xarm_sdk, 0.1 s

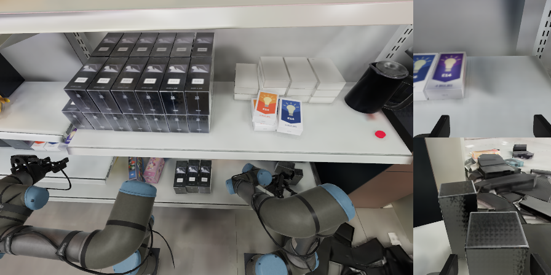R 354 -495 91, -34 -83 -43, -93 38 0, 78. L 376 676 424, 85 0 -53, 0 -100 1, 88. Camera -57 -76 1187, 60 6 -80, 5 -100 -3
right.set_servo_cartesian([354.3, -494.9, 91.3, -179.7, -64.2, -112.5])
right.set_gripper_position(753)
left.set_servo_cartesian([375.6, 675.8, 423.8, 179.4, -57.9, 0.4])
left.set_gripper_position(850)

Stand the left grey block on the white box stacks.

right.set_servo_cartesian([350.3, -503.2, 84.6, -179.5, -64.8, -112.6])
right.set_gripper_position(716)
